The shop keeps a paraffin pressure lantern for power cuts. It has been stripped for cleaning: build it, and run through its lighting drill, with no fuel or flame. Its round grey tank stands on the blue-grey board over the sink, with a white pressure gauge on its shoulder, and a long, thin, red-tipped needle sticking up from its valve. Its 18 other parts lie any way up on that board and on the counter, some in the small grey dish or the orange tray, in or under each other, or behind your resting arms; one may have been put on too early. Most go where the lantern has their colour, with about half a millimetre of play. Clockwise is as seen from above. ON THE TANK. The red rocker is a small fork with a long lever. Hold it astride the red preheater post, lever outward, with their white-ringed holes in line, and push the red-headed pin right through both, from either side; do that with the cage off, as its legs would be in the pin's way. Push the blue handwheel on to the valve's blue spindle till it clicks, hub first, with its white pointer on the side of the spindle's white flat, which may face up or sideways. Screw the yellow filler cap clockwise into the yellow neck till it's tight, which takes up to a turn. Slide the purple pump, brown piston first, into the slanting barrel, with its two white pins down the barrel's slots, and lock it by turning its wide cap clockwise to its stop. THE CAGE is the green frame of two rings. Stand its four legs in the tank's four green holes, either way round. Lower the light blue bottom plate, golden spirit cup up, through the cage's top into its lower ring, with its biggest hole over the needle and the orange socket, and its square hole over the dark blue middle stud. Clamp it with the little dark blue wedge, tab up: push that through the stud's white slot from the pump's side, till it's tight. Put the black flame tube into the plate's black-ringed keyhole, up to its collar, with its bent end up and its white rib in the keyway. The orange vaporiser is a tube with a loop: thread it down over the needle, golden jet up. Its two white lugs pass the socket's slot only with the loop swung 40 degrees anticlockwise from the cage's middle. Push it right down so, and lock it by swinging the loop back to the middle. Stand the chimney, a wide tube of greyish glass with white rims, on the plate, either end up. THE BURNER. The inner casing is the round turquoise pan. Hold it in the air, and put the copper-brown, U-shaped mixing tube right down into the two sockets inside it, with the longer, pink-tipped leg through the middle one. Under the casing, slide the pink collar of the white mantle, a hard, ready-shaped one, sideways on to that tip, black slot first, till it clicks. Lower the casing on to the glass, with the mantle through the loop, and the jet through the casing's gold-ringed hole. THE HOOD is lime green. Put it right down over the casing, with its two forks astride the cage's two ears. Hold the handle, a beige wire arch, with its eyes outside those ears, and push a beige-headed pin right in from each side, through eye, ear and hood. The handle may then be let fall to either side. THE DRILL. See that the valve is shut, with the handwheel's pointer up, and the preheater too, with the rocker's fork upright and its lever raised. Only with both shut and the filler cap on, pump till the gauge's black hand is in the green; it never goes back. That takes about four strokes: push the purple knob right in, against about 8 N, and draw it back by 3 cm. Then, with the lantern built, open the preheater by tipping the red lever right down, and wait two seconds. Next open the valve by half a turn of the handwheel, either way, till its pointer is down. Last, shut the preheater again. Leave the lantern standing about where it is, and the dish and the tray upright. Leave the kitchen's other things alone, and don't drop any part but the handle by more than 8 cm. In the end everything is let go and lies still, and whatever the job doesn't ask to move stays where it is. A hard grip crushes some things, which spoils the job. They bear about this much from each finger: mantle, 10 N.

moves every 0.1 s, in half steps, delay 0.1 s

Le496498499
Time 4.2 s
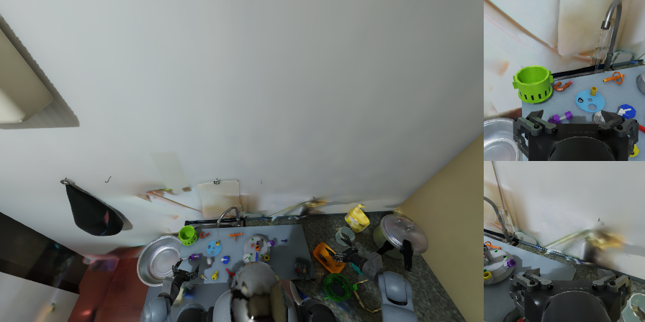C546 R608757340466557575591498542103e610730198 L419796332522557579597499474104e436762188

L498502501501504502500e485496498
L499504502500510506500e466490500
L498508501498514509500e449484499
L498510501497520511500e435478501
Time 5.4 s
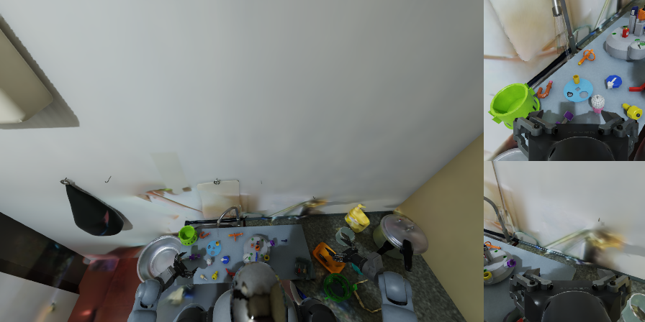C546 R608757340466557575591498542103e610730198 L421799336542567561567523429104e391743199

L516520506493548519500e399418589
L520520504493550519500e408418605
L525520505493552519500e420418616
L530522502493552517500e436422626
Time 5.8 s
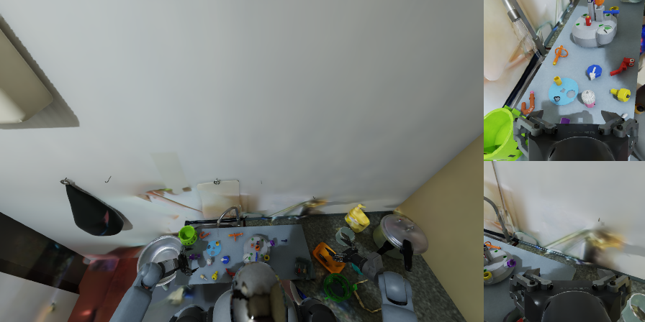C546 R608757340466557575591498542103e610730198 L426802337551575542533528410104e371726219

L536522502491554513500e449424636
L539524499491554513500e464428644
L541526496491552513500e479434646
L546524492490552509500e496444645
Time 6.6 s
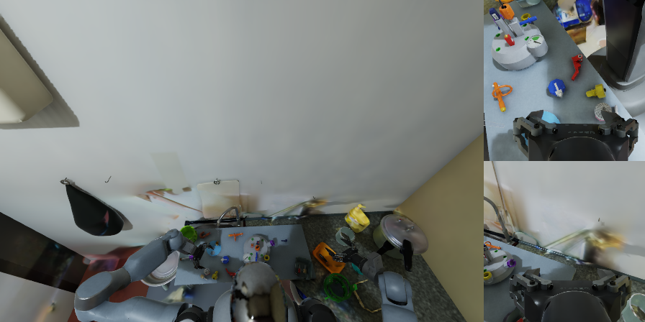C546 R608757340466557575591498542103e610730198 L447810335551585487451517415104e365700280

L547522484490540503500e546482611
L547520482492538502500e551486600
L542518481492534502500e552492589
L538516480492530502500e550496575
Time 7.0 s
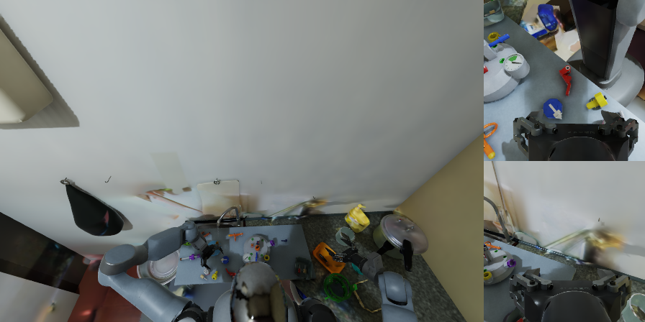C546 R608757340466557575591498542103e610730198 L456813332544585471431512429104e373697299

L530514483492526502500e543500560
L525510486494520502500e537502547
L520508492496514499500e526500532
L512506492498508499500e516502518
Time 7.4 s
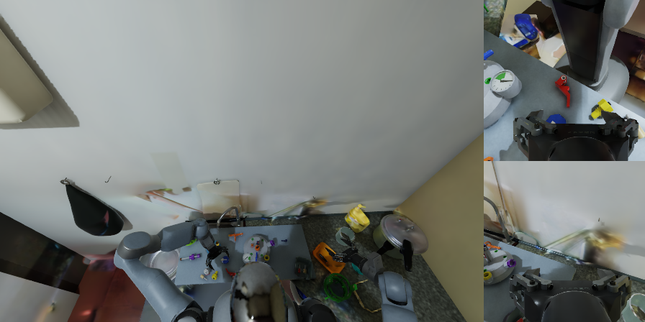C546 R608757340466557575591498542103e610730198 L463815329537584460419508442104e381696311

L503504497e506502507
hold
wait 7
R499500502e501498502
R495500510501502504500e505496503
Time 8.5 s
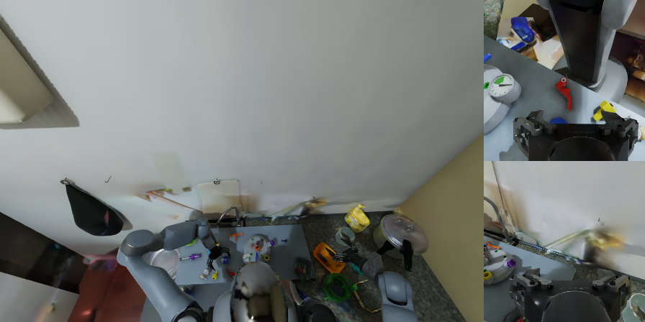C546 R609757340466557575591498542103e610730198 L464816328537584459418508444104e383696313

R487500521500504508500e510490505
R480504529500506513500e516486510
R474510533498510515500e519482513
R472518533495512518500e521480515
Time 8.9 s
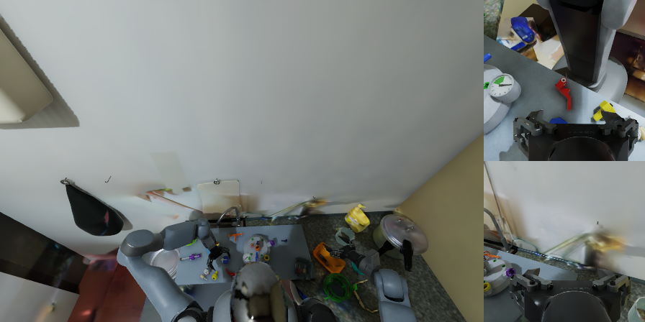C546 R606757345466553577592504538103e613728200 L464816328537584459418508444104e383696313

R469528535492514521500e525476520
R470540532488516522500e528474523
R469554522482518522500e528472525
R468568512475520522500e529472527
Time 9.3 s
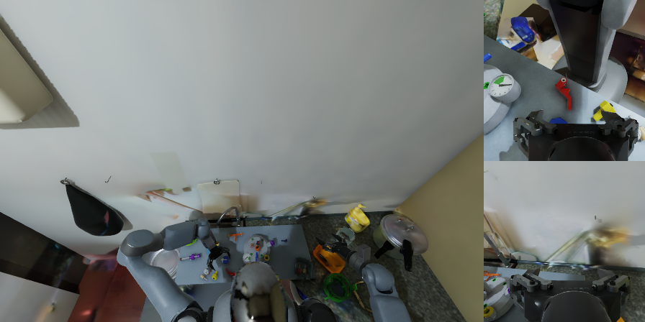C546 R601763353467553578594521525103e618723204 L464816328537584459418508444104e383696313

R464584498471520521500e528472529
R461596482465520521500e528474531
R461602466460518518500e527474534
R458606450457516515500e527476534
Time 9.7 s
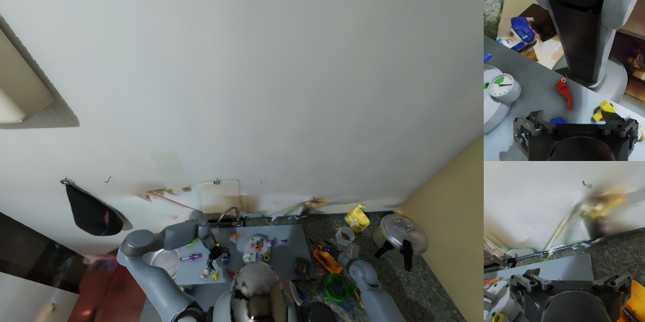C546 R594783351470567568591541500103e624717210 L464816328537584459418508444104e383696313

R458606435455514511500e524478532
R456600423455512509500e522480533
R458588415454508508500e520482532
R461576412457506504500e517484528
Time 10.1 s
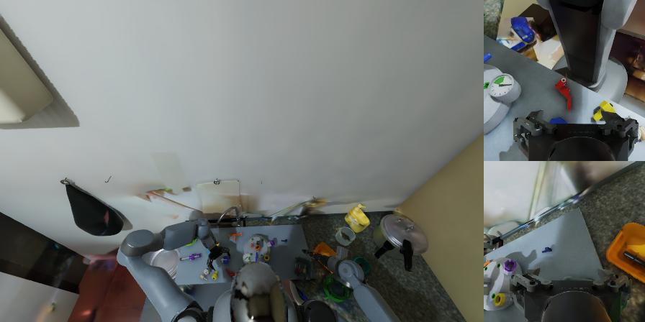C546 R587801338471582549587544479103e628714216 L464816328537584459418508444104e383696313

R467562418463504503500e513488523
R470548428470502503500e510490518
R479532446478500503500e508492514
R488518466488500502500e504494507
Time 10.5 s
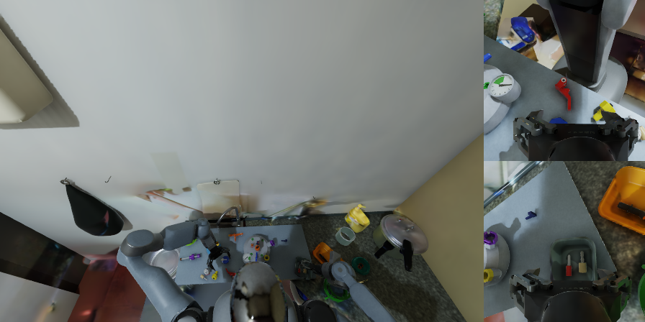C546 R580813322470591527585539465103e631711221 L464816328537584459418508444104e383696313

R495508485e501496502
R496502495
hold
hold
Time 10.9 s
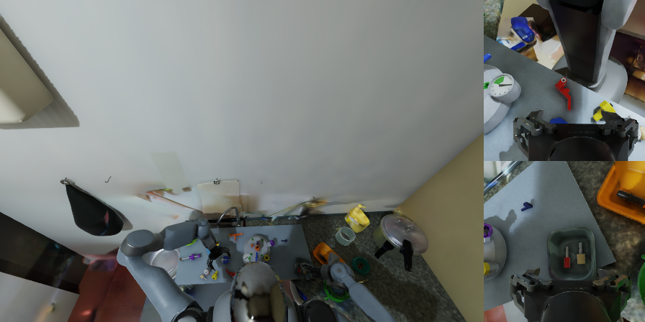C546 R580814320469592526585538464103e631711221 L464816328537584459418508444104e383696313

hold
L507514494501500502460
L514526490501500502460
L514526483498502501460
L511520486498502501460
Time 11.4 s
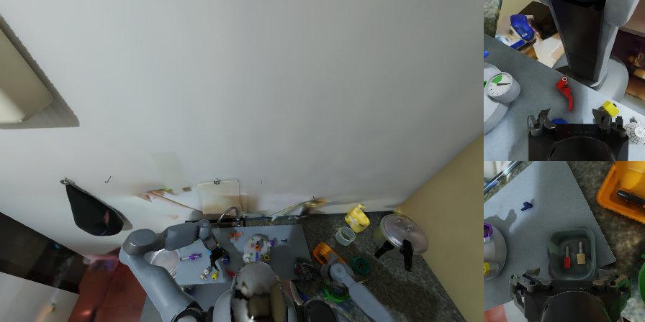C546 R580814320469592526585538464103e631711221 L465819327536584459418508444069e384697314

L508518491500500500460
L505514494500500500469
L503508495500500500484
L503508497500500500495
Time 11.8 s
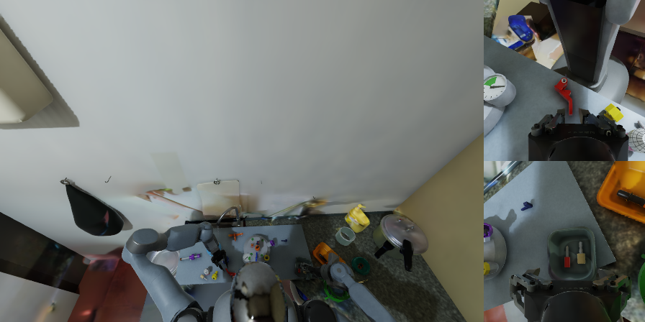C546 R580814320469592526585538464103e631711221 L467822326536584459417508444023e385699316

L503508495
L503510495
L503510495
L503510495
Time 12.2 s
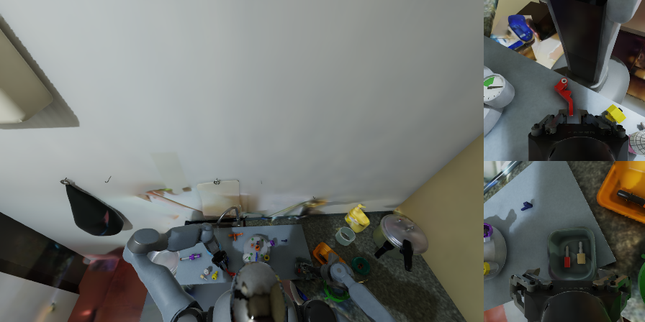C546 R580814320469592526585538464103e631711221 L468824325536584459417508444021e386700317

L501504498501500502479
L501502498501500502479
L501500498500500500488
L502498499500500500495
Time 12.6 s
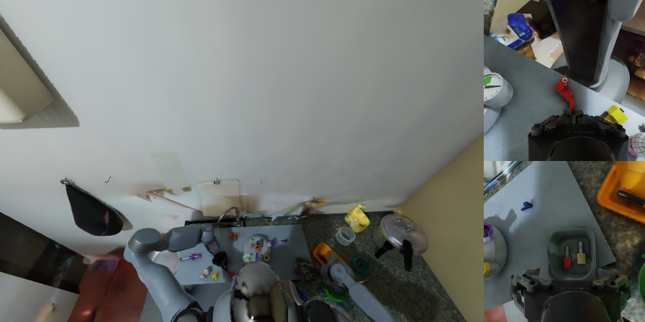C546 R580814320469592526585538464103e631711221 L468825325535584459418507444006e386701317

L500498500500500500495
L499498498500500500495
hold
hold
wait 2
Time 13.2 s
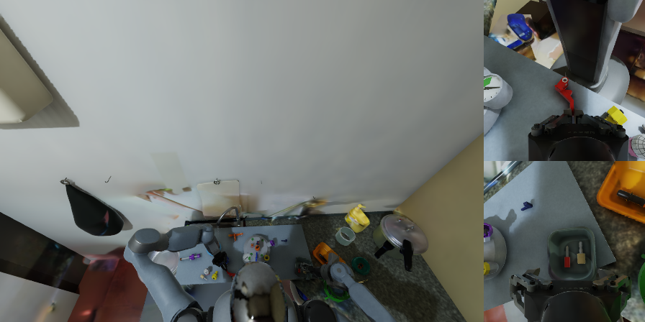C546 R580814320469592526585538464103e631711221 L468825324535584459417507444006e386701317

R500500500500500500460
R500500500500500500460
R500500500500500500460
R500500500500500500460
